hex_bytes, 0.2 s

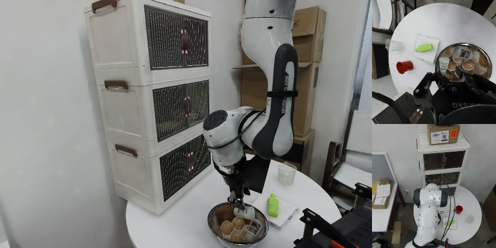R 171 448 581, 32 91 27, -49 41 -77, 53. Camera 591, -2 28 96, 100 6 0

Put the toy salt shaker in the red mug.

81E7FA8938067FA7E460D
